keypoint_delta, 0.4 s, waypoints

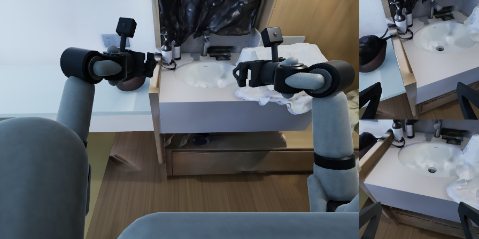R 216 284 497, -25 42 87, 96 1 27, 90. L -122 274 534, 28 41 87, 95 0 -31, 89. Base. Camera 538, 0 71 70, 100 0 0

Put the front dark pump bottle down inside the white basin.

R500500500504500501495500498 L500500500495500502504499499 B520496500
